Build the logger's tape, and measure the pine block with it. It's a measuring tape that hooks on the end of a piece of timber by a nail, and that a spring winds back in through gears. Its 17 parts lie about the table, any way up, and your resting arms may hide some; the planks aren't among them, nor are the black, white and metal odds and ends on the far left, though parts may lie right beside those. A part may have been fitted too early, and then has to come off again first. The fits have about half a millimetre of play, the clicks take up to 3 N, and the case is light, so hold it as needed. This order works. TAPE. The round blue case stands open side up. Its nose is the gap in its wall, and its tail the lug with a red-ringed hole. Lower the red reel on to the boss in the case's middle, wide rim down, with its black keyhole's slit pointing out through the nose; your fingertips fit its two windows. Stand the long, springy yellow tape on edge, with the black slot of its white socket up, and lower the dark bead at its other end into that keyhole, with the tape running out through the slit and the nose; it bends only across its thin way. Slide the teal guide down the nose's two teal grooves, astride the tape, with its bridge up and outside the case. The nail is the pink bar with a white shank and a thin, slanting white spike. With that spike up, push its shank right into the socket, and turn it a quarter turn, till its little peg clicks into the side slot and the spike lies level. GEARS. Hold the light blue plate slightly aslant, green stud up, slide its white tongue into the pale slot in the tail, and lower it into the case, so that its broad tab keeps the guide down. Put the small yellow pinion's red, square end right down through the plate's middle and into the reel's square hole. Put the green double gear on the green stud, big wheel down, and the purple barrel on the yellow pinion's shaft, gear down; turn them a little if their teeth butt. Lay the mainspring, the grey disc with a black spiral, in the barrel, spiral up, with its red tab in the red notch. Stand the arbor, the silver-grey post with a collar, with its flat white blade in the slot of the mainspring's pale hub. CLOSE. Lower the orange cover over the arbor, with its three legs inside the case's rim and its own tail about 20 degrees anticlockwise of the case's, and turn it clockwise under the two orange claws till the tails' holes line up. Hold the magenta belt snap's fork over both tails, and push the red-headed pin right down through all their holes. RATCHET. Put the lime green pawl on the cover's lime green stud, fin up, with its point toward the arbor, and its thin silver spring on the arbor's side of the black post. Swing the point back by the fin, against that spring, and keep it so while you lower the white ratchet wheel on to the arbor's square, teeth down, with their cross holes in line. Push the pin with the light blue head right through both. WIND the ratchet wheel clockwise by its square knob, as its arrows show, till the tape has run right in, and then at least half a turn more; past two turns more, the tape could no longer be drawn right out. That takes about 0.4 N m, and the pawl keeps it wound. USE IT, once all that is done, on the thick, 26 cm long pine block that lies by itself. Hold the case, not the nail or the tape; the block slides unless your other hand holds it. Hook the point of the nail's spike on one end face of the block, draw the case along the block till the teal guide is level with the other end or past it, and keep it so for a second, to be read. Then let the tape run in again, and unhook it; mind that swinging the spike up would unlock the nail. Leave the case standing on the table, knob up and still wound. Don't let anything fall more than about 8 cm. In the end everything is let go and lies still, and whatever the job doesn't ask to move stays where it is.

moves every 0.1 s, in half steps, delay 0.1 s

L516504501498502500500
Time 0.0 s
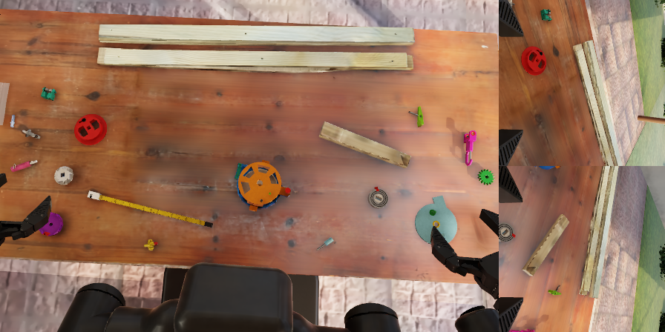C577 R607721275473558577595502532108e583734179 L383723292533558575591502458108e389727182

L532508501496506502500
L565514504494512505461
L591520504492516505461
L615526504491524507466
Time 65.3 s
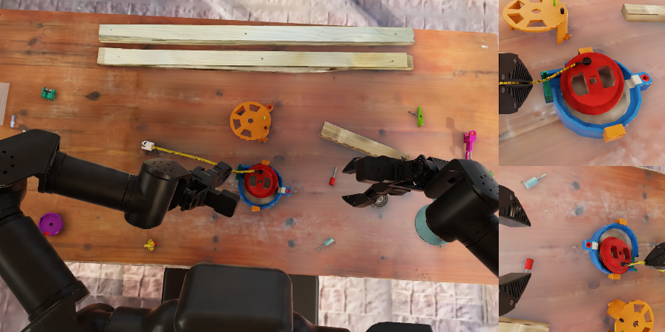C577 R559753296459591503506500600059e625675217 L484775311536581547467558425003e393674283

L497510488
L497506492
L499502494
L499502494
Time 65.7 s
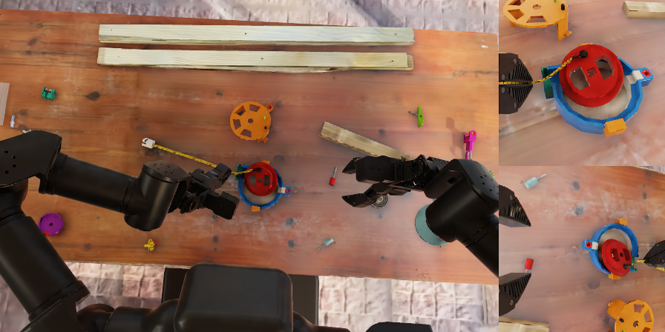C577 R559753296459591503506500600059e625675217 L483776310536581547467558426003e393675283

L500502496
L500502496
L500502496
L500500496
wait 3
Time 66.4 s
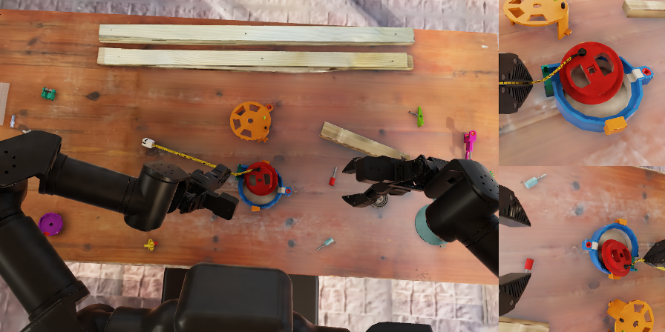C577 R559753296459591503506500600059e625675217 L483777309536581547467558425002e393675282

hold
hold
hold
hold
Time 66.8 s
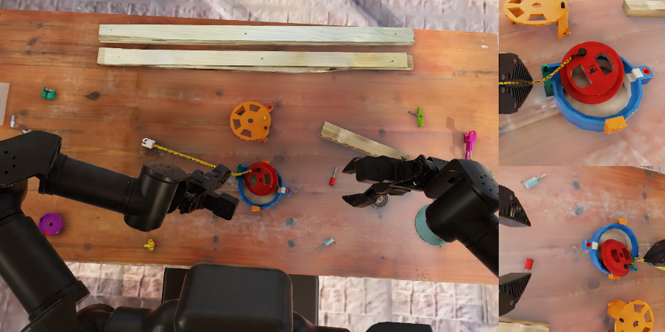C577 R559753296459591503506500600059e625675217 L483776309536581547467558425002e393675282

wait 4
L502498498
hold
hold
hold
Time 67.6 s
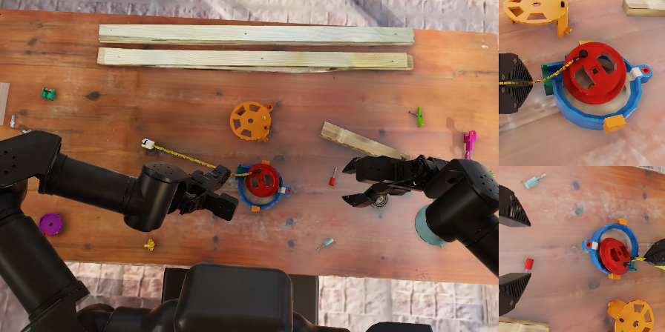C577 R559753296459591503506500600059e625675217 L483776309535581546467557425002e393675282

hold
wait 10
L500494502
L500490502
L499488506
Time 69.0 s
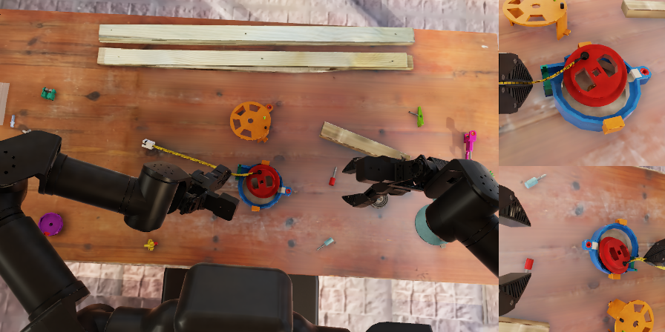C577 R559753296459591503506500600059e625675217 L484776309536581546467558425002e393675282

L499486510
L501488514
L501490516
L501494512
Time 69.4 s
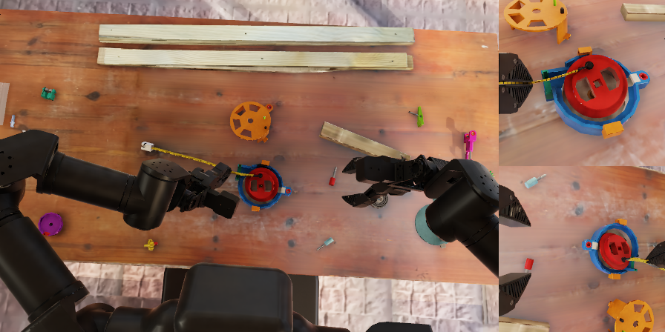C577 R559753296459591503506500600059e625675217 L484774310536581546467557425002e392674282

L501496508
L500498504
L500498504
L500498504
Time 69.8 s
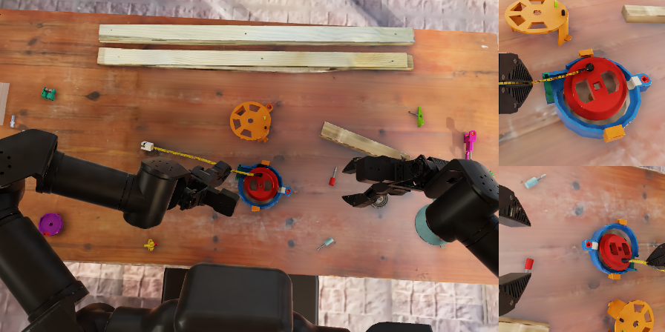C577 R559753296459591503506500600059e625675217 L484774311536581546467557425002e393673282

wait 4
L500500502496500502498
L500502502492500505498
L502502504488498505498
L502506504486498505498
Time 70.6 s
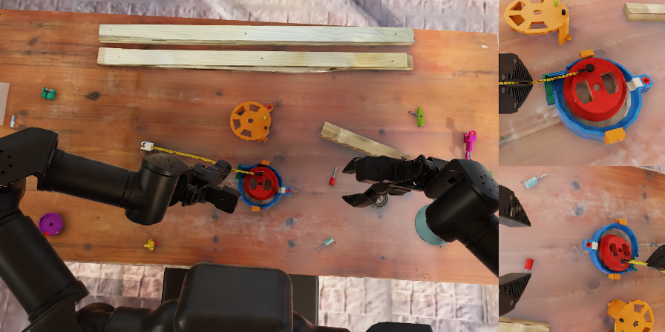C577 R559753296459591503506500600059e625675217 L484774311534584543466554423002e394672283

L503504506488500505498
L500504504487500507498
L501504506487500507498
L503504508489500507498
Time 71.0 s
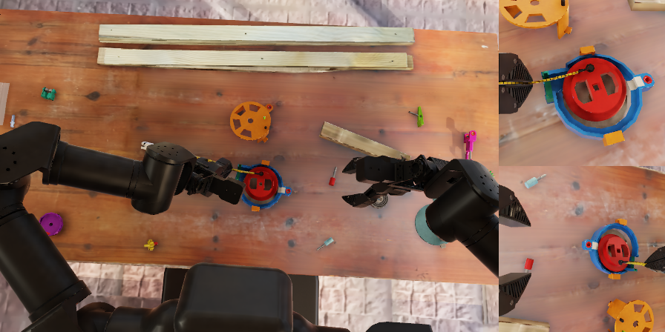C577 R559753296459591503506500600059e625675217 L484775312530589535464545418002e397670284

L500504504489500507498
L500504502490500505498
L500502502494498503498
hold
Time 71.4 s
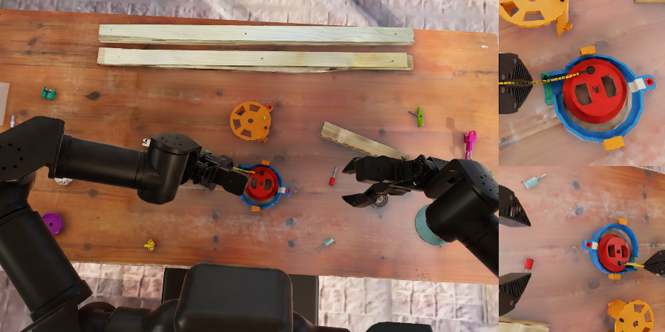C577 R559753296459591503506500600059e625675217 L485775313527592529462538416003e399669286

hold
L498504496
L498504496
L498502496
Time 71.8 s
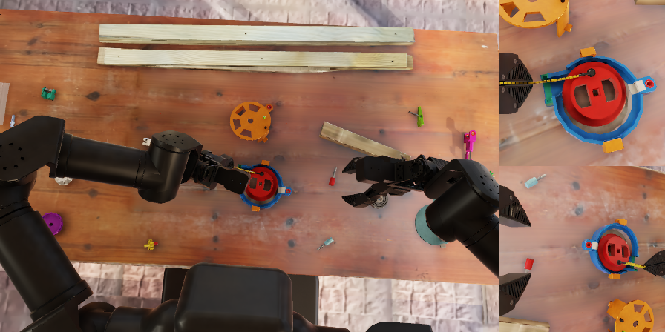C577 R559753296459591503506500600059e625675217 L485775313527592529462538415003e400668286

hold
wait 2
L499500494
L499500490
L501502492498500500498
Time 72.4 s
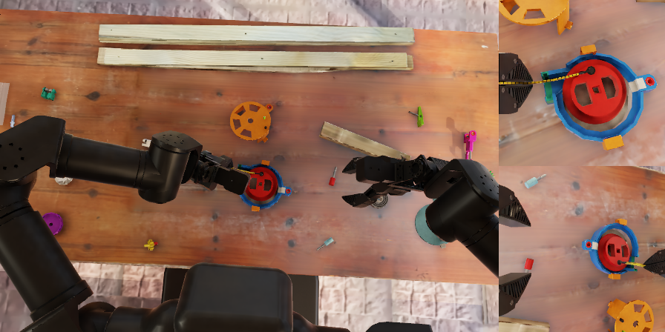C577 R559753296459591503506500600059e625675217 L484775312526592528462537415003e400669286

L501502494494500503498
L502502498490500505498
L504502504490502505498
L505500508492500505498
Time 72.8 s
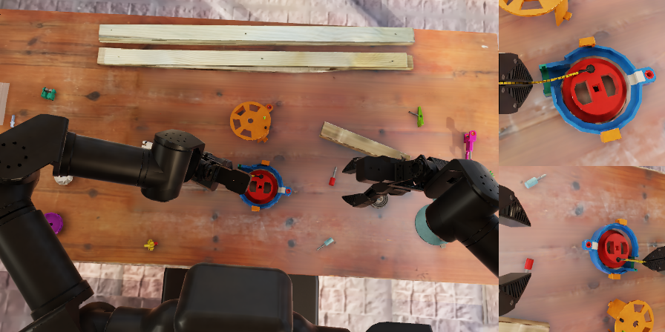C577 R559753296459591503506500600059e625675217 L484777310523595523461531413003e401668287

L503500508494500505498
L503498506
L501498506
hold
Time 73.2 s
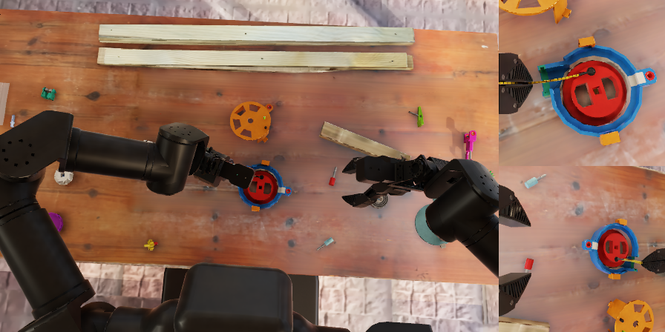C577 R559753296459591503506500600059e625675217 L484777311521596519461526412003e404668288

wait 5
L500500500498494498498
L500500500496490498498
L500502500496488498498
L502504500496486496498
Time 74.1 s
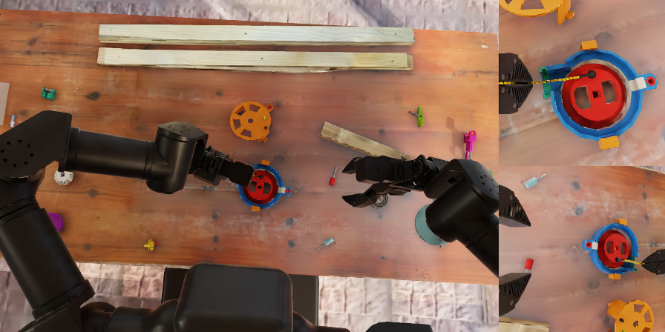C577 R559753296459591503506500600059e625675217 L484777311521596519465525410003e403668288

L502506498492486497498
L502506498490488499498
L502506498488488501498
L502506498488488501498
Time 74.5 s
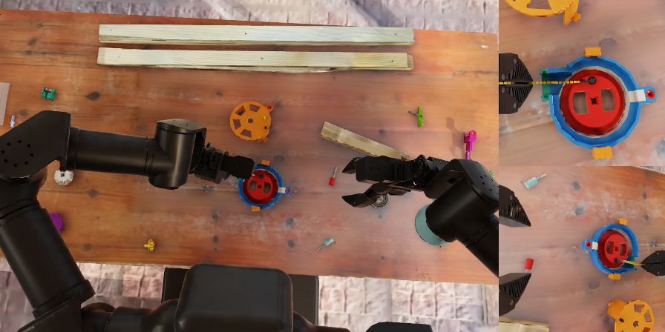C577 R559753296459591503506500600059e625675217 L484777311520597515474521406003e403670288

L502506500488492501498
L500508498486496501498
L500508500486498501498
L500508498484498503498
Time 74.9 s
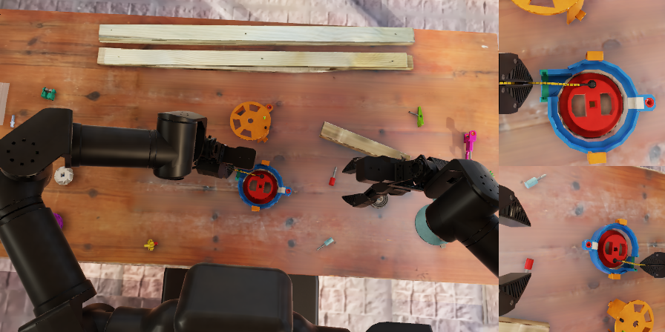C577 R559753296459591503506500600059e625675217 L485778311519598507478512403003e405671289

L500508498486498503498
L500510500486500503498
L500508498492500501498
L500506498
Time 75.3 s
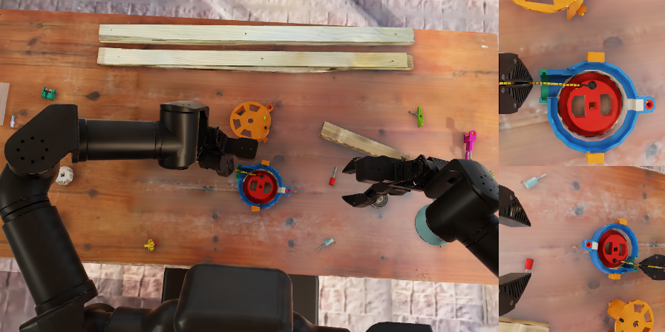C577 R559753296459591503506500600059e625675217 L485779311517598499478502402003e408671290

L499504494
L499504494
L500504496
L500502496
L500502496
L500502496
L499502492
L497500490
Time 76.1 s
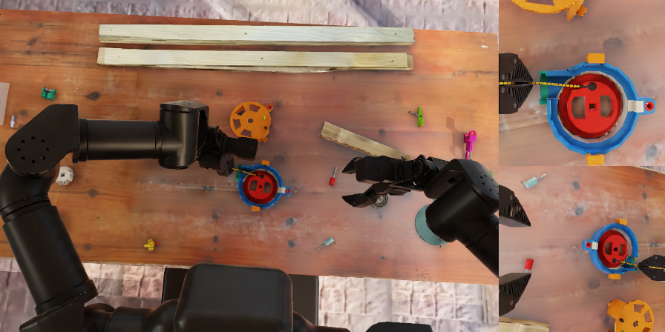C577 R559753296459591503506500600059e625675217 L485779312518598499479503402003e408671290

L497500490
L499500494
hold
hold
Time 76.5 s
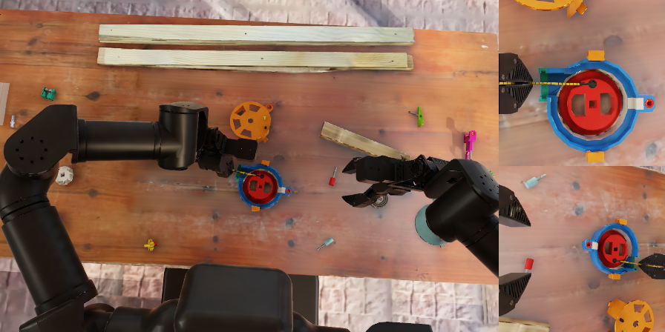C577 R559753296459591503506500600059e625675217 L485779311518598498479502402003e407671289

hold
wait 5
L500500500500500500514
L500500500500500500511
L500500500500500500508
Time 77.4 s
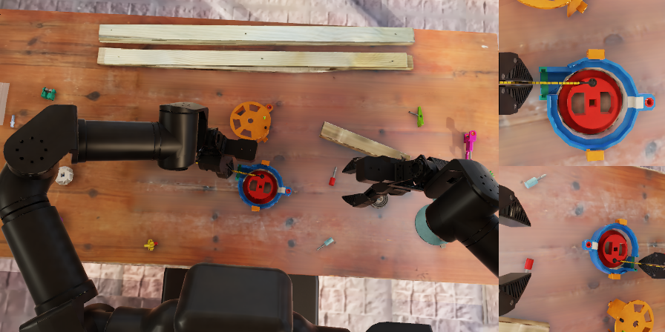C577 R559753296459591503506500600059e625675217 L485779310518598498479502402007e407671289

hold
hold
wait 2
L498484500
L498468502
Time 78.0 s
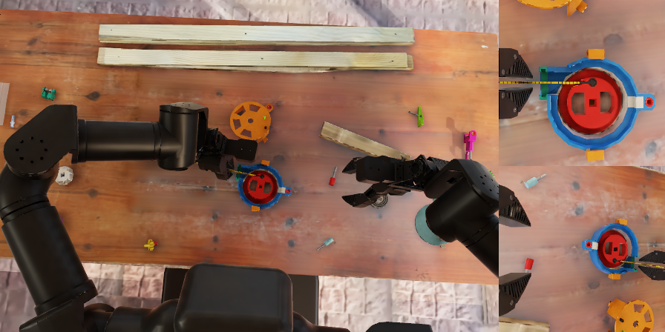C577 R559753296459591503506500600059e625675217 L484779310517598498479502402012e407671289

L463464517498514504538
L428470530497526508538
L394486545497530512528
L382494548495536514511
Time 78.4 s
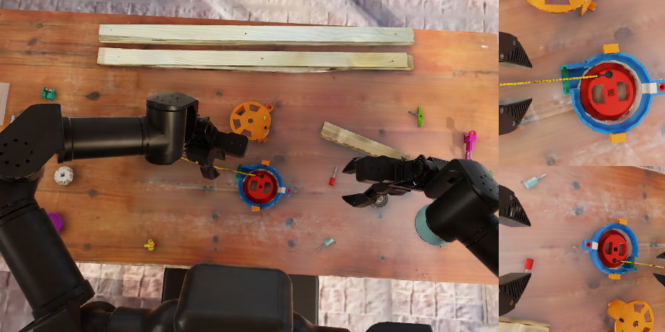C577 R559753296459591503506500600059e625675217 L475773313513599493465498406043e403666287

L374498551499536514500
L374498551503536510500
L374498549503538510500
L376500549505538510500
